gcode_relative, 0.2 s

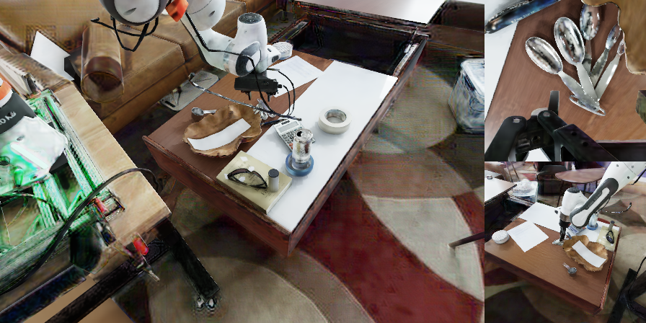R 688 45 65, 13 11 -99, -59 80 1, 73. Camera 153 -603 725, 33 53 -78, 77 -63 -11

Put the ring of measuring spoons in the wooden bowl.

G91 G1 X1.8 Y1.2 Z-9.8 A0.0 B0.0 C0.0 S73.7
